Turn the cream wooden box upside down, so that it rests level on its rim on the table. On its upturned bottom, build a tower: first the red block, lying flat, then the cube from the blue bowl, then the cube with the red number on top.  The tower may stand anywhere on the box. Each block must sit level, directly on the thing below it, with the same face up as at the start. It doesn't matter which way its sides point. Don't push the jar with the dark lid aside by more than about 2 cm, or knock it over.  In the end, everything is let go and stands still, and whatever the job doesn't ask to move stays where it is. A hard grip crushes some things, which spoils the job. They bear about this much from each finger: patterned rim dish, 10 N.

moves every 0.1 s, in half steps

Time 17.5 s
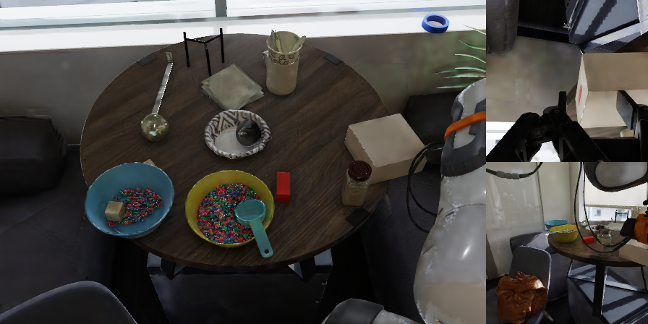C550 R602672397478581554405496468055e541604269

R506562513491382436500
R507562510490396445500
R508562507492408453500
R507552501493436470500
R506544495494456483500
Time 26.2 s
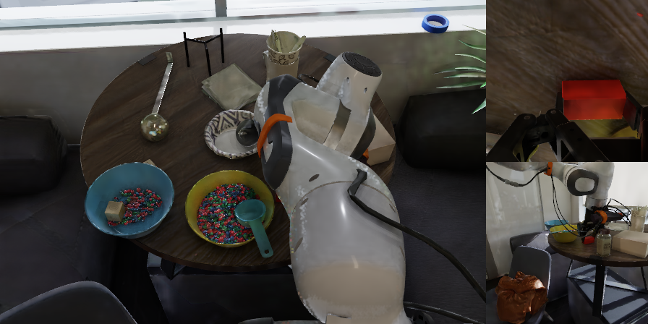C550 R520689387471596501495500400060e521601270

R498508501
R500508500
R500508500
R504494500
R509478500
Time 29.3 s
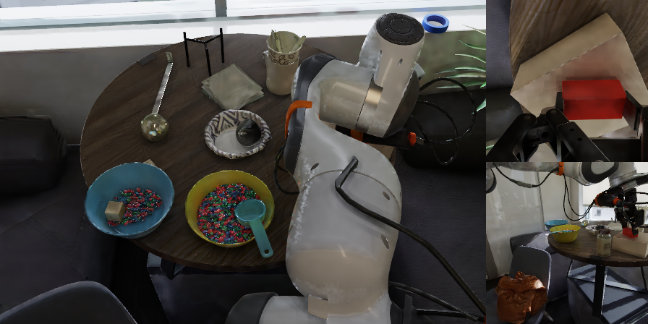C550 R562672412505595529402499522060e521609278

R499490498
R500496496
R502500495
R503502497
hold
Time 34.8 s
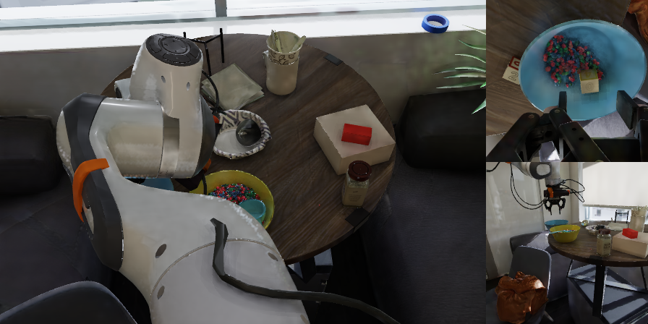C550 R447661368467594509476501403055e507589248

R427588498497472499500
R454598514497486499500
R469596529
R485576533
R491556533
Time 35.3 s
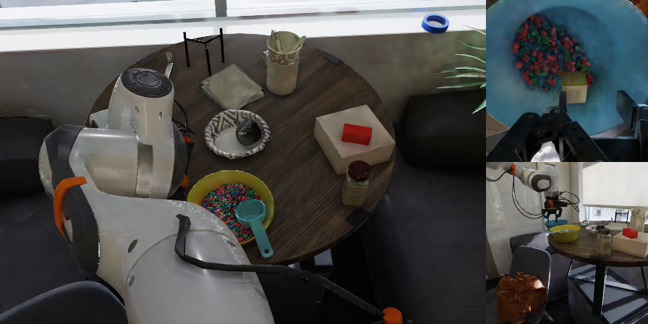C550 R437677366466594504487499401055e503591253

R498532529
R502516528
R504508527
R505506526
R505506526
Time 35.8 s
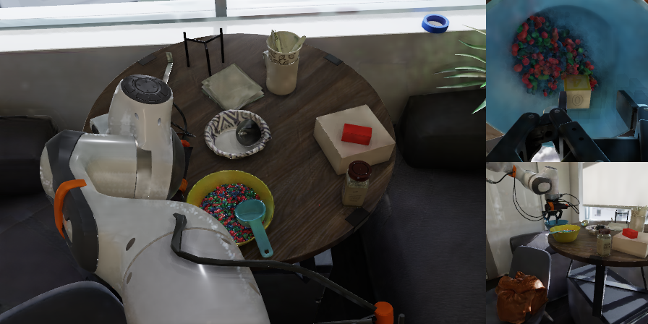C550 R436679367466594504487500401055e502592254

R506506523
R506506522
R501502517
R496500511
R495498504
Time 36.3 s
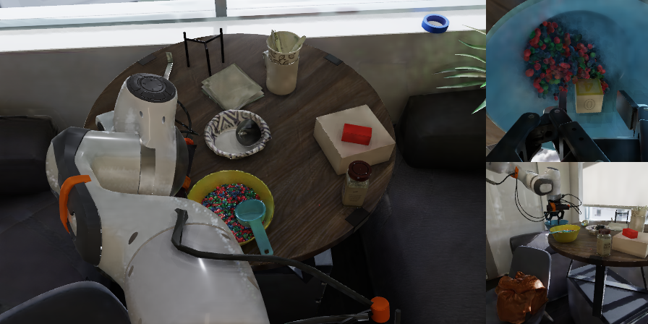C550 R438680370466594505485500401055e501593256

R496498500
R498498496
R502498495
R505498496
R505500496
R502500495
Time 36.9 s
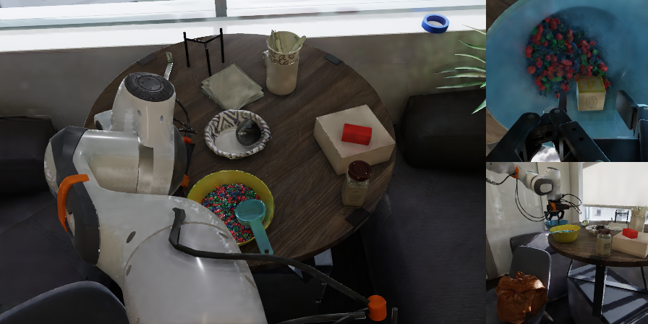C550 R437680370466594506485501401055e501594256

R502500495
R502500495
R502500495
R498508495498498501500
R492518497498496501500
R487532500500494500500
R483544501500492500500
R482542504502492499500
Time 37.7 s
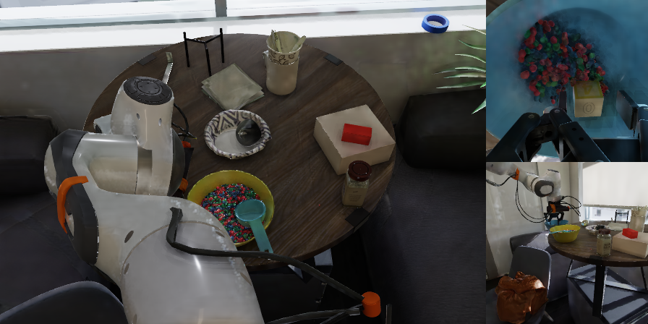C550 R436683369467594503486498401055e500594257

R485534505503492501500
R487520510505494502460
R491510513505496502460
R492504512505496502460
R492502512505496502460
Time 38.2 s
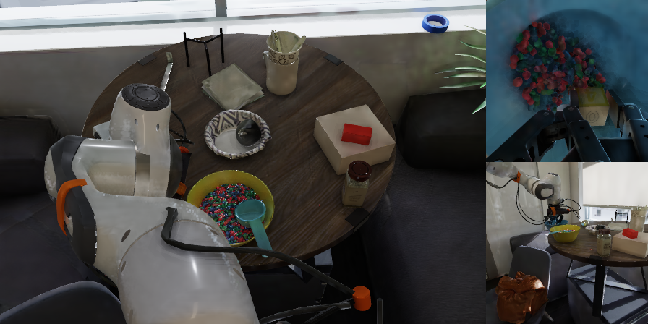C550 R435686368467594502487497401032e499595259

R492502512505496502466
R492502512505496502470
R492502512505496502470
R495502509503498503470
R498502505
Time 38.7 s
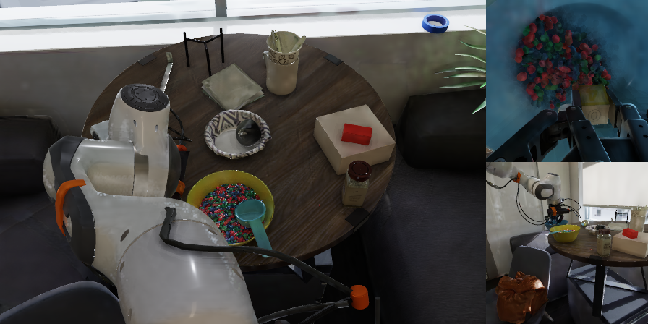C550 R434686370467594503489500401030e499595259

R499502503
hold
hold
R507488501
R513472500
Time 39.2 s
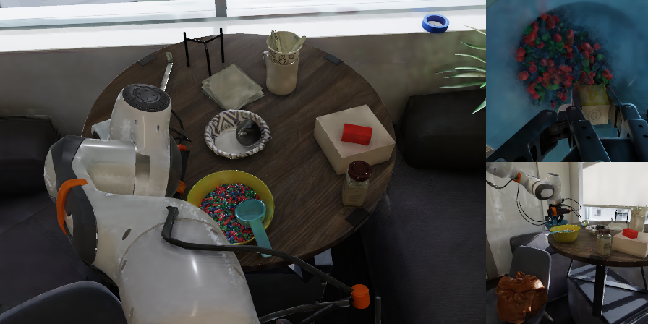C550 R434686370466594504489500401030e499595259

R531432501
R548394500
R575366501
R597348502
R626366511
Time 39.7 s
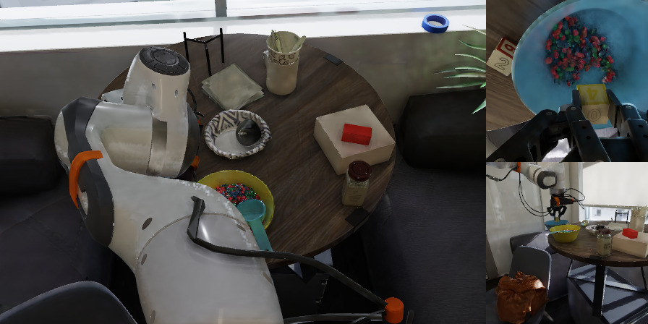C550 R442669374464593505488501401026e503594258

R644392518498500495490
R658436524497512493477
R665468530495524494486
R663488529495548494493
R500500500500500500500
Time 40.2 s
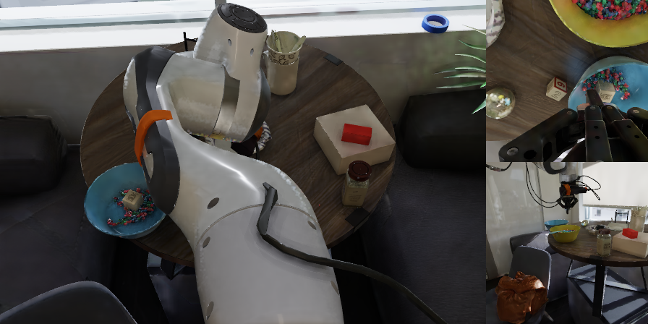C550 R470658383465593510477502403000e509592257

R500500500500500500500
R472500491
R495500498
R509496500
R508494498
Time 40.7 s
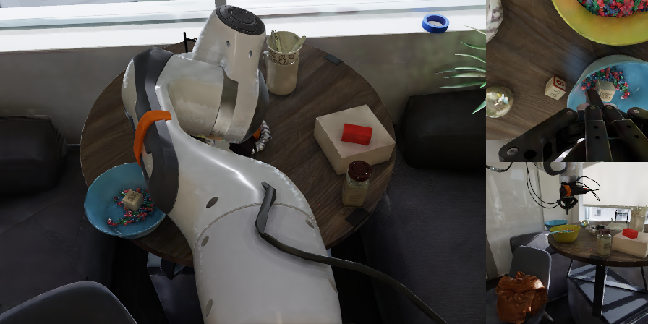C550 R467659383464593509479502402000e509593258

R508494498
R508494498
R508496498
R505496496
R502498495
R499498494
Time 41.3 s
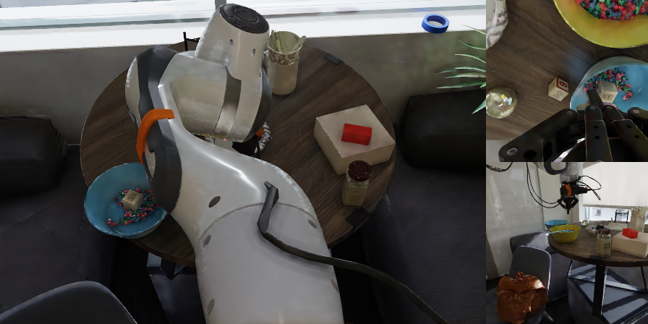C550 R469658383465593510478502402000e509593258

R497498493
R499498494
R499498494
R502498495
R502498495
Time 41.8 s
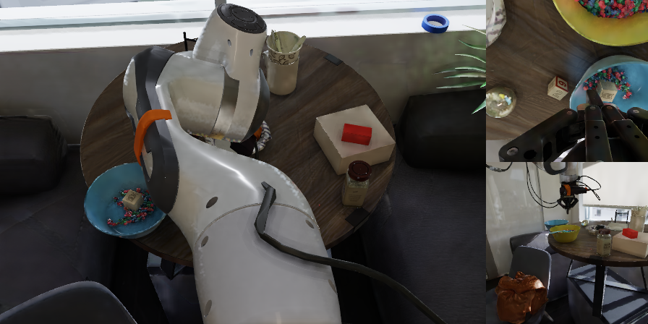C550 R468658383465593510478502403000e509593257

R502498495
R493502490498502501521
R484506483499504503521
R462516469502510508540
R442526454503514512531
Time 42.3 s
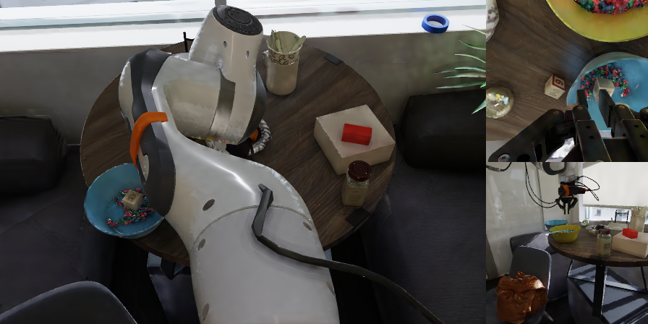C550 R465659382464593510475501403024e509592256

R425538446506518517535
R415546440506522519526
R424560449506520519518
R436574461506520517509
R453578480504514514500
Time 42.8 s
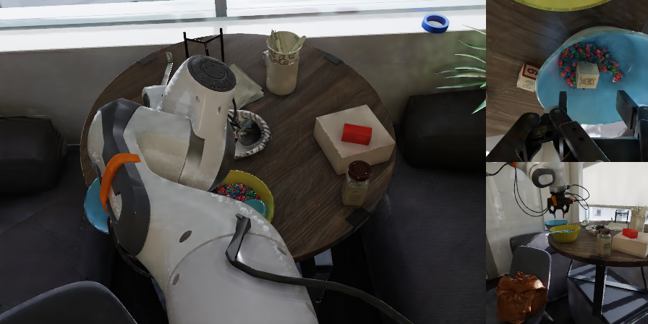C550 R451668374457589516465500406055e508589250

R465580496504512509500
R476562505505508506500
R481546511504504505500
R486528513
R491516513
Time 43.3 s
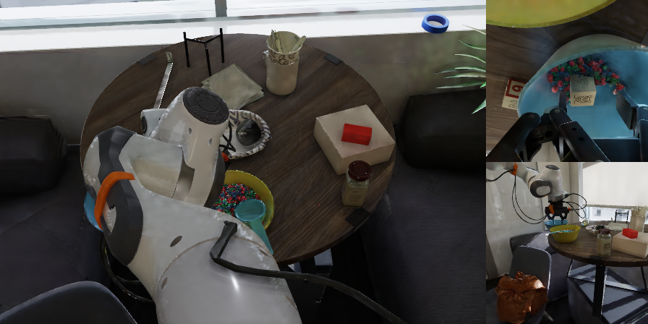C550 R447677373456588517461498408055e506589250

R492510512505500502500
R492506512505500502500
R492506512505500502500
R492506512505500502500
R493508510
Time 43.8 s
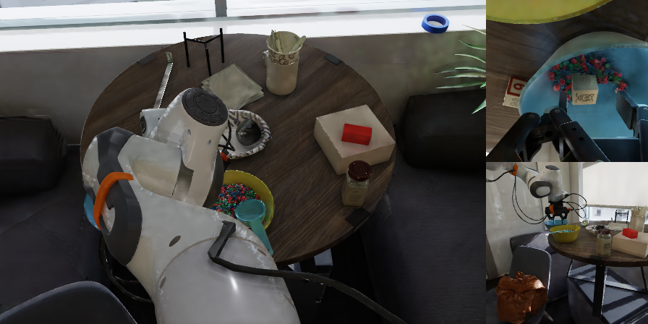C550 R447677374455588518461499408055e506590251

R496508506
R500506504
R503504503
R504500500
R504498498
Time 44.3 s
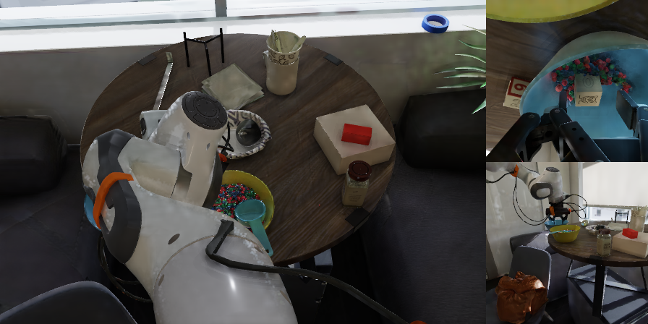C550 R446678375455587519461500408055e506590251

hold
hold
R499498498
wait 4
R493508499
R486518502
R474536505501500502494
R466550511501498502494
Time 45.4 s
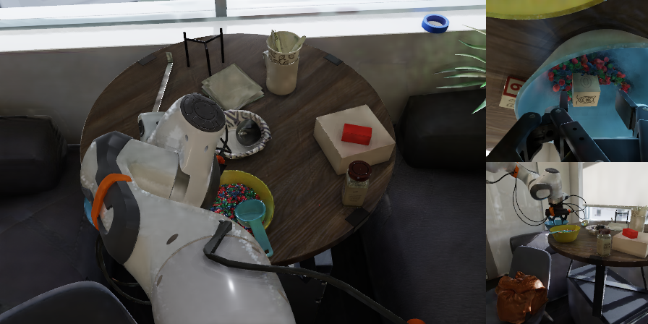C550 R444680374454587519461499408051e506590252

R471550513501498502495
R478544514
R487528515502500499460
R491512513502500499460
R492504510502500499460
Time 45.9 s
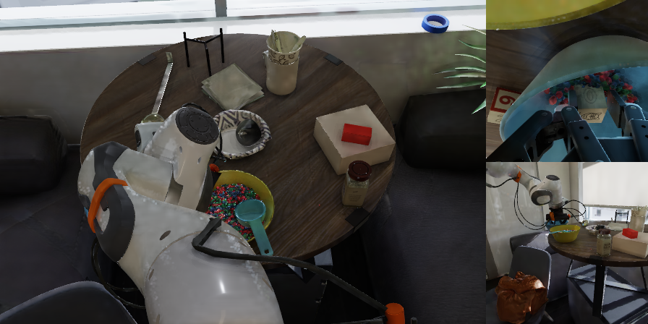C550 R442686375454587518462499408033e504592255

R493500510502500499463
R493500510502500499470
R493502510502500499470
R493502508500500500470
R494502507
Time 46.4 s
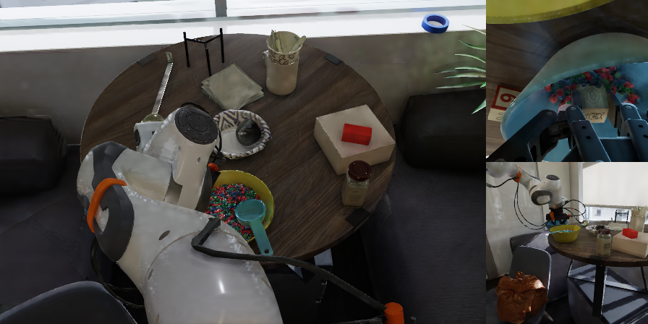C550 R441686375454587519462500408030e504592255

R494504507
R498502505
hold
R504486498
R507470497
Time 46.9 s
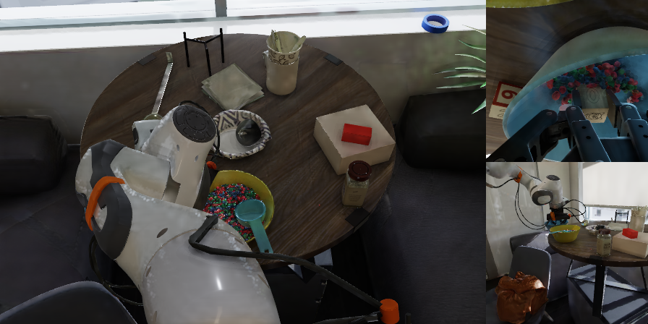C550 R441685377453586519462500407030e503592256

R515430495
R524392489
R548360489
R568342489
R594346494
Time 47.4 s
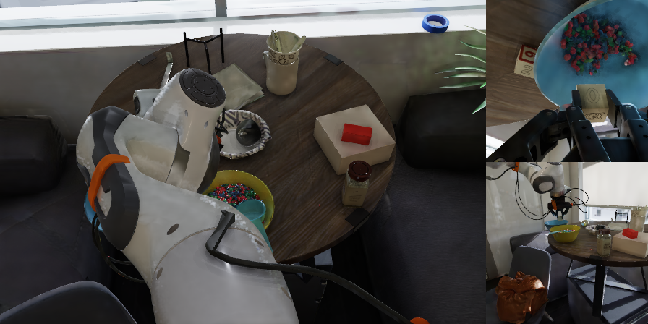C550 R445666379452585520462501407030e506590253

R615360502496500495490
R637396512493498490490
R651426519493496485490
R659462526487482466490
R662486532484470450490
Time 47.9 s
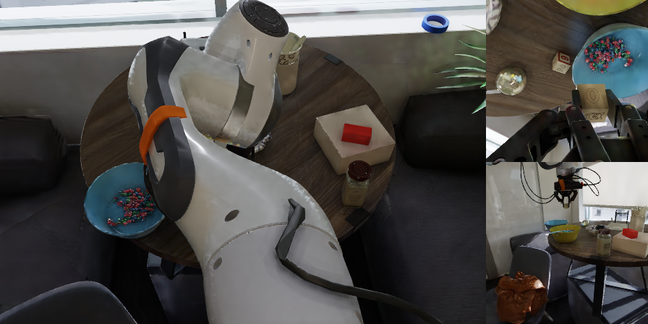C550 R469647382457589516466501406030e511590253

R654502539481456430490
R645510548481448414490
R637512554485446406490
R634508557491444403490
R636502557499446402490
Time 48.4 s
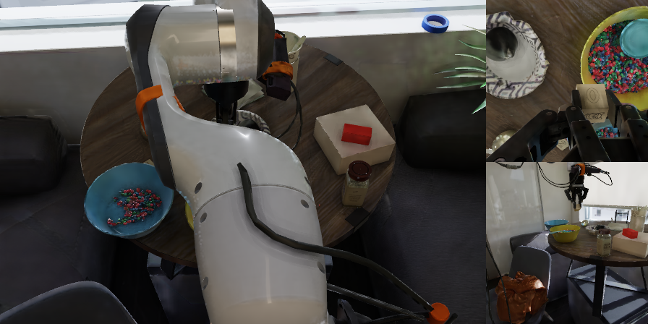C550 R494649389505600503501503400030e507601269

R638494551505446401490
R640486542514446401490
R640482537520444405490
R646486526526444409490
R649492509529444414490
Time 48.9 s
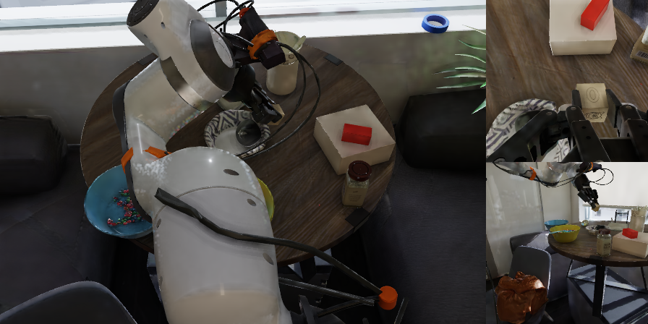C550 R515647403556580523533504406030e500603270

R657498497525450429490
R663514485522458446490
R664532484513470470490
R662530494509482485490
R642540499505490496490
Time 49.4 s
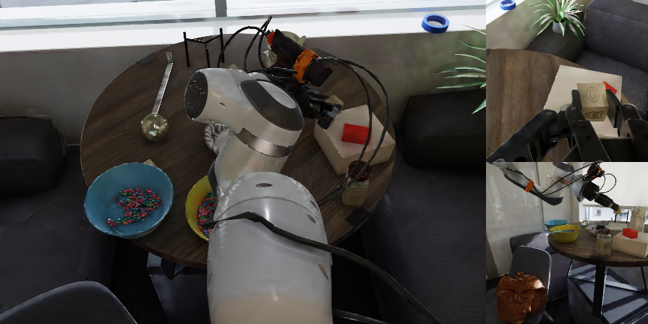C550 R548649410571551549557499418030e508595261

R624548507
R584562506
R555572506
R528564503
R513548499
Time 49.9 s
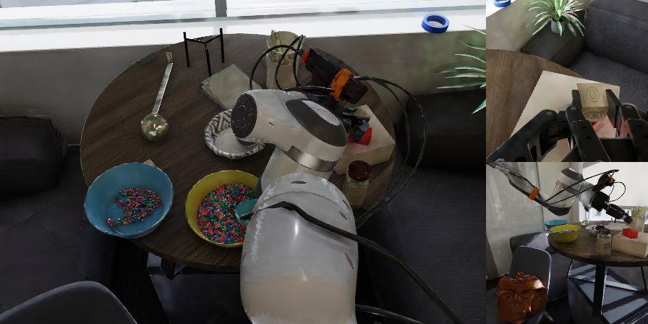C550 R561660412570551550559499419030e511597265

R509524496
R510506493
R512496492
R511494491
R511494491
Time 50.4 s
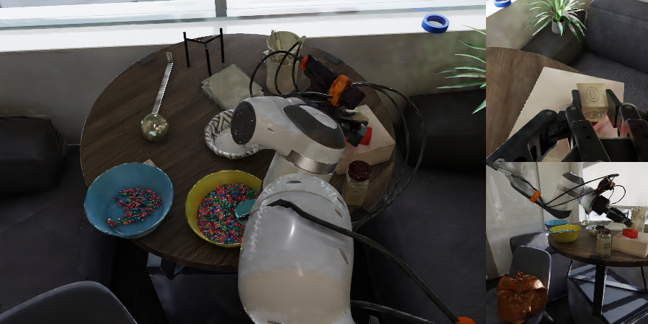C550 R562662412571550551559499419030e511598267

R508498490
R504498489
R499498489
R497498493
R496498495
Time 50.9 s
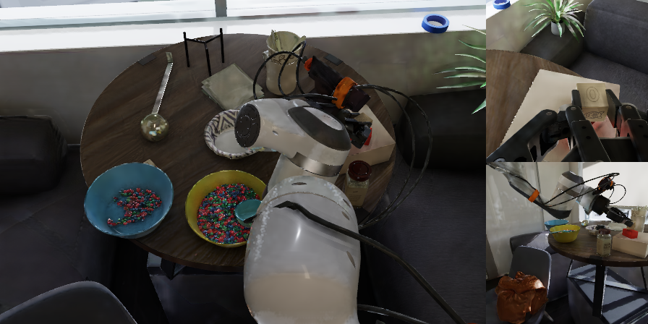C550 R563662411570550551558500419030e511598266

R495500498
R494502501
R496502502
hold
hold
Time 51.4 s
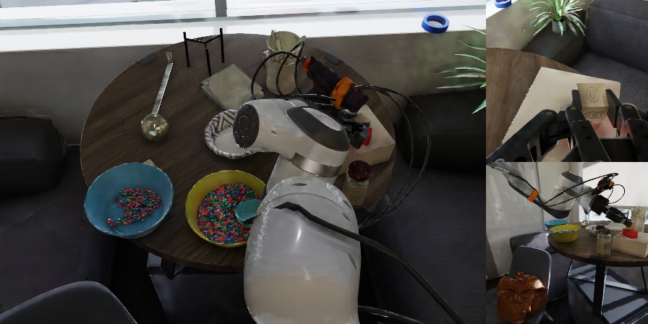C550 R562662411570550551559500419030e511597265

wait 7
R503504501
R503506503
R505510502
R505514502
R503514503
R502512504
R500508504500500500529
R500506504500500500529
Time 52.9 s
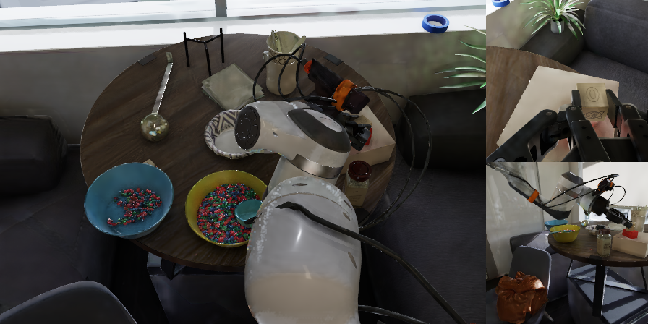C550 R563663411570550551559500419030e511597265

R500504504501500502529
R500504504501500502522
R500502504501500502513
R500500504
R500500504
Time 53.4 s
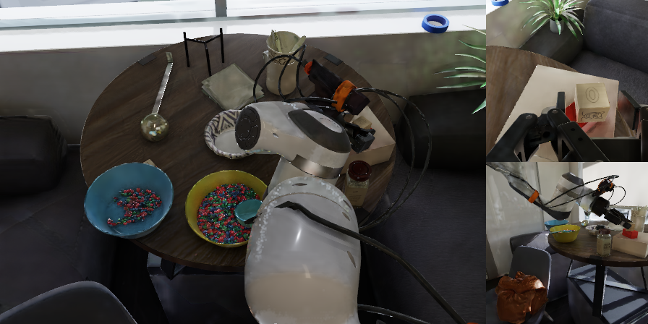C550 R563664410570550550558499419058e511598266

R498500505
R498500505
R498500505
R497500503
hold
hold
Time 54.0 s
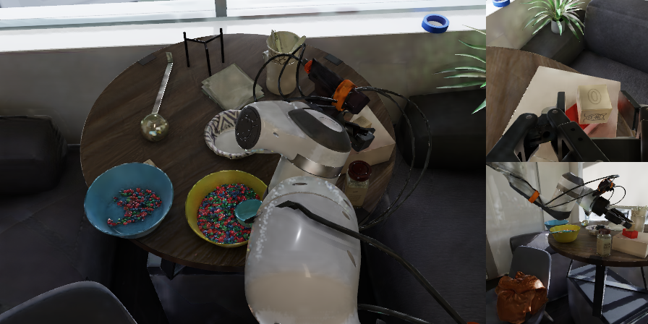C550 R563664411570550551559500419058e511598266

hold
R490492493
R480480485
R454464472503504507500
R430448457507506515500
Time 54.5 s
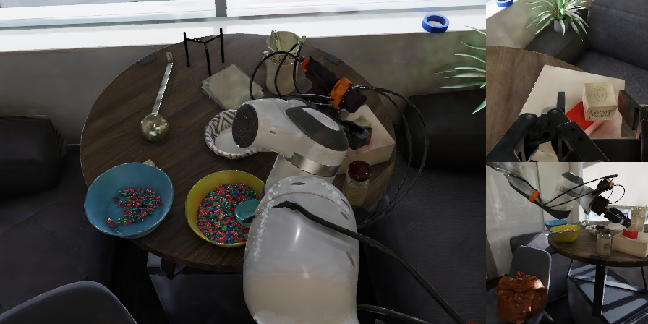C550 R560662412569551552559503419058e511597265

R403454452517516536500
R384468448523524555500
R374494450529536573500
R371512453533542582500
R369524459532550584500
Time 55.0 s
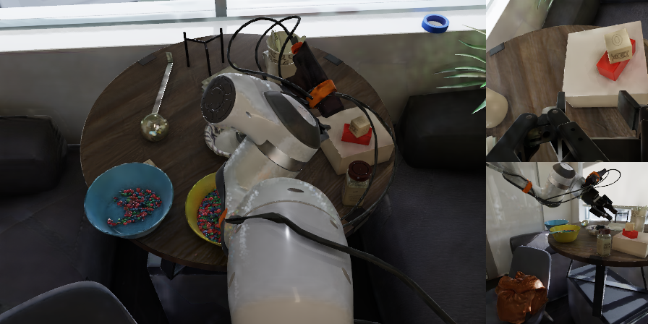C550 R537658410554565553536539415058e510594259

R368528461530556585500
R364528463526560585500
R363524464521564585500
R360514467515570581500
R359506470512574578500
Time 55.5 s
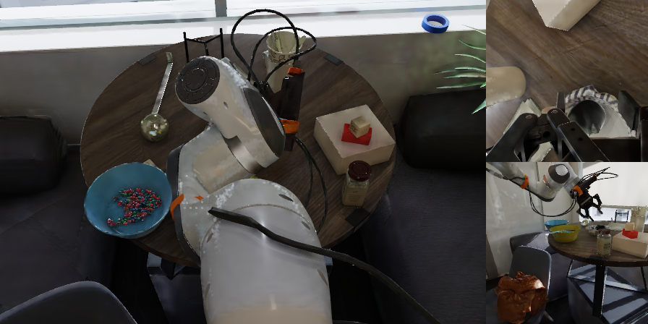C550 R511662408531581550475558423058e507594259

R357500475505578574505
R355502481501580570505
R355506487495584566505
R353510492492588563500
R351518496486590557500
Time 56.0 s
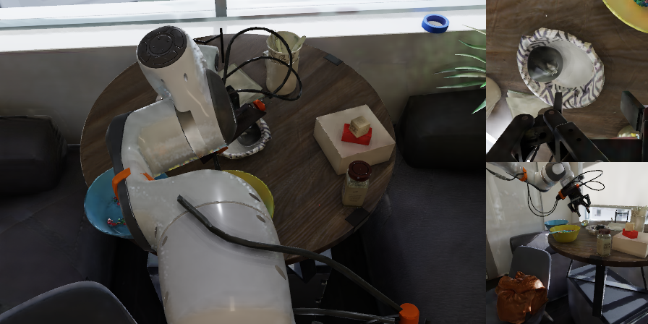C550 R485662405514590541422536449063e503596261

R350526498482592552500
R354544498479590545500
R359560500477586537500
R382574497479568525500
R401578495479552516500
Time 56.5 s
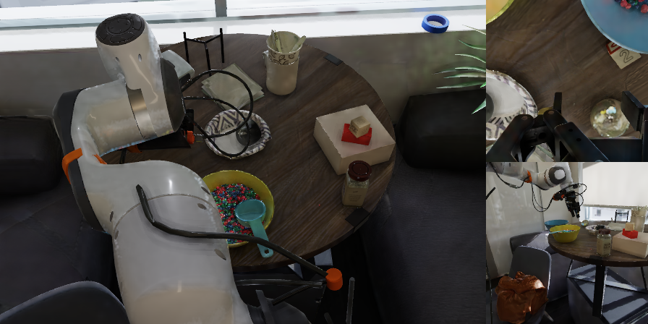C550 R457670404501597525400501501063e493608272

R424572488481530506500
R443560482483516501500
R460542481486508498500
R472528478488504497500
R482514480489502496500
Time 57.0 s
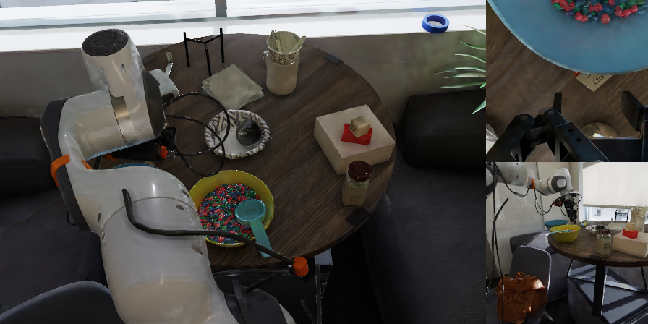C550 R448681403500598518401497511063e488616277

R489506481491500495500
R494502481493500494500
R496502482494500496500
R498502481494500496500
R500504480494500496500
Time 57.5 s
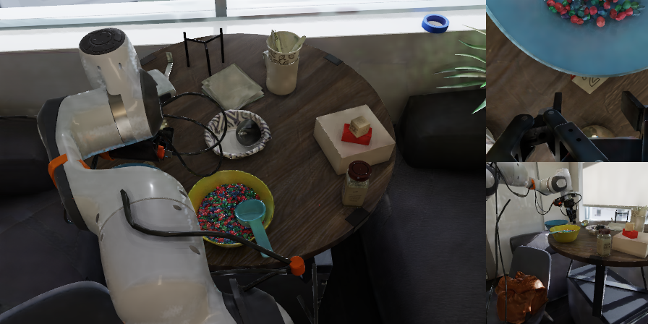C550 R447681403500598517401498511063e488618278

R499502483496500495500
R499502487
R499500494
R503500497
R506500499
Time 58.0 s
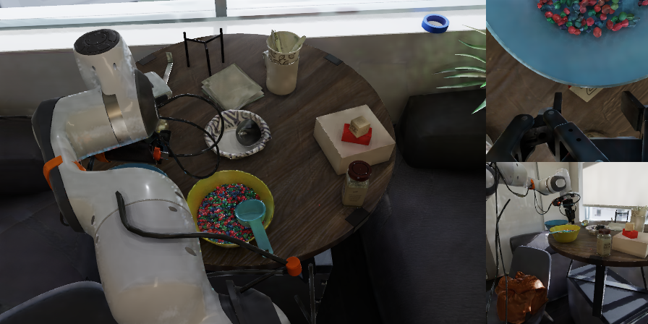C550 R446681401501599515401499511063e487618278

R507500501
R505500502
hold
hold
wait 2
R500512500496498500500
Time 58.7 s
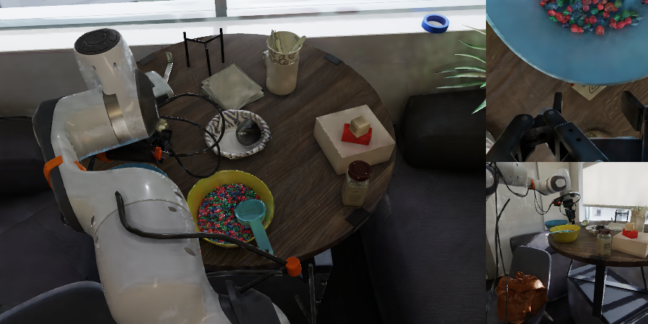C550 R446681401502599515401500511063e487618278

R502522499494498501500
R500534500494498501500
R498540501495496502500
R496534502495498502500
R496526502497498503500
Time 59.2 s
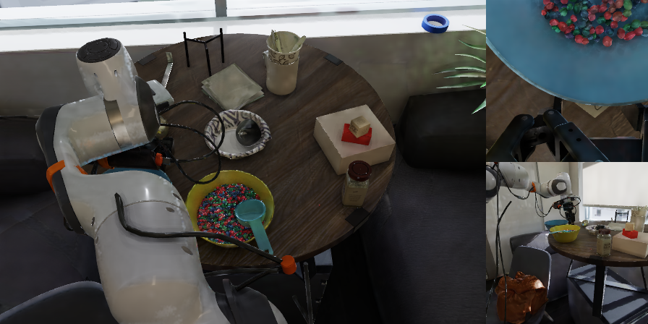C550 R447687400504599511401502511063e486620279

R496514502498498505500
R495504502501498506500
R495498504501498506460
R495498504501498506460
R495498504501498506460
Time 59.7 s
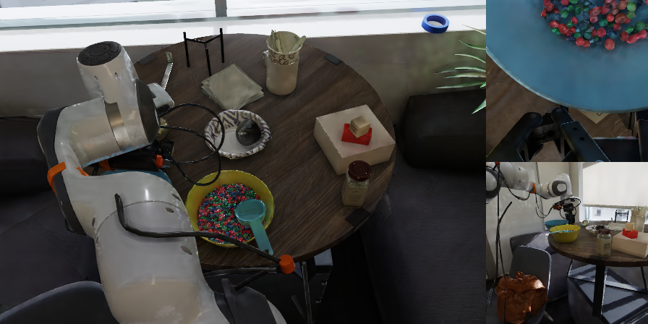C550 R447688400504599511401503511047e486620279

R495498504501498506460
R495498504501498506460
R495498504501496506460
R496498502500496504460
hold
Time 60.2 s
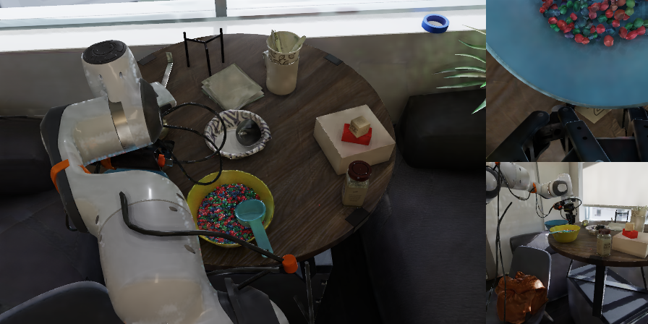C550 R447688400501599511401500511042e487620279

hold
hold
hold
R503496501
R505490506
R530488517500492500490
